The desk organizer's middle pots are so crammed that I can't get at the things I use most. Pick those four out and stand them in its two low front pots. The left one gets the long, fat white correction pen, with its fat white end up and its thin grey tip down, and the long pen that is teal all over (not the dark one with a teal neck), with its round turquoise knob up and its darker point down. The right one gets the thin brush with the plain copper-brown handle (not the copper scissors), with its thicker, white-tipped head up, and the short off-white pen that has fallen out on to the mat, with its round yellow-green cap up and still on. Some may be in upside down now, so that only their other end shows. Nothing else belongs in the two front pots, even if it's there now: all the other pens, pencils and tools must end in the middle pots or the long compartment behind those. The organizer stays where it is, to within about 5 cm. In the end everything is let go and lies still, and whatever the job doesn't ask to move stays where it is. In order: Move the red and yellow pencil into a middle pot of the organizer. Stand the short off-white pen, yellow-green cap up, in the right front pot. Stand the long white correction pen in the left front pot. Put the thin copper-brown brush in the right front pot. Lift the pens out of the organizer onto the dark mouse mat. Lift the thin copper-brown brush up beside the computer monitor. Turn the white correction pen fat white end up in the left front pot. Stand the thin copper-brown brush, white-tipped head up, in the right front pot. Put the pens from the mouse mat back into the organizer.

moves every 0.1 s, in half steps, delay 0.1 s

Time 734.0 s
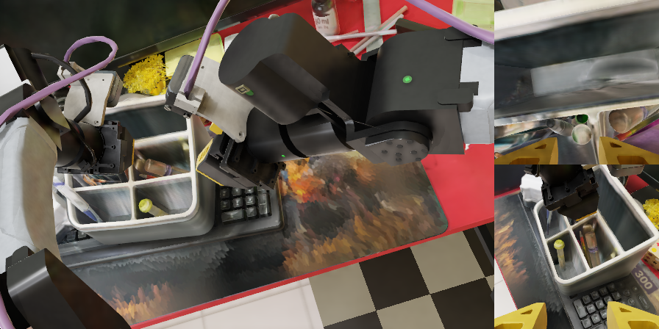C557 R458619325420552529533497594029 L415647347496590543599510487018

L503532493494500498500
L504534491493500497500
L504538489493500497500
L505536487491500496500
L505536487491500495500
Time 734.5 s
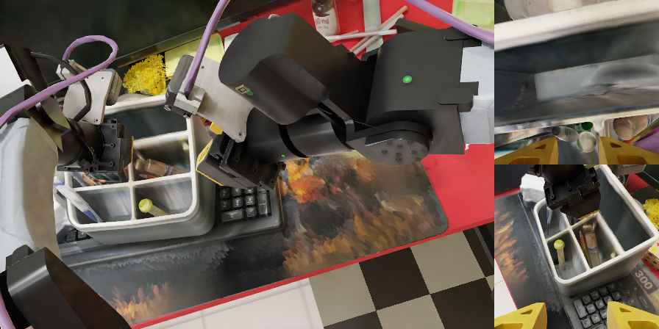C557 R458619325420552529533497594029 L415647348496590544599511487018

L505534487491500495500
L505532487491500496500
L505532487491500496500
L506532485491500495500
L505528487493500497500
L504518491
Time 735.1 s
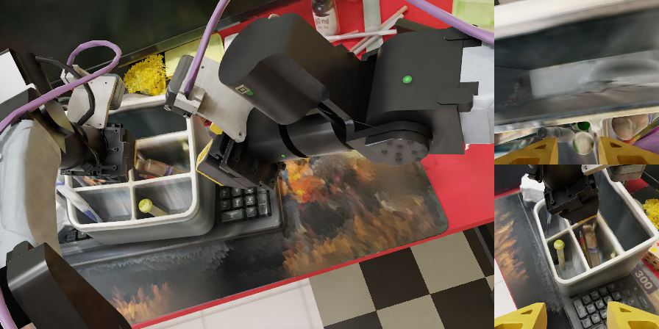C557 R458619325420552529533497594029 L415650347497591541599509487018

L501508496
L500500500
hold
L501498498
hold
